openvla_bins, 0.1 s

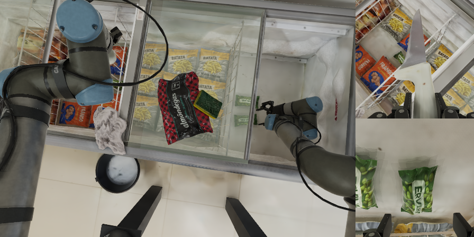R 461 -6 1213, -51 20 84, 8 98 -19, 79. L -234 -224 684, -18 -17 97, 79 -62 4, 32. Camera 1343, -6 -10 -99

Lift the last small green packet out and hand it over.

128 128 128 128 128 128 228 149 126 132 135 122 124 0
